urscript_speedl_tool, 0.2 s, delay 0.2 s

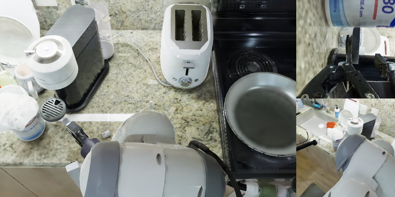R -265 961 452, -70 14 70, -10 -99 10, 44. Camera 1047, 0 87 50, 100 0 0

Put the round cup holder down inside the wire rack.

speedl(in_tool([-0.001, 0.000, 0.001, 0.00, 0.00, 0.00]), a=5)
rq_move(127)
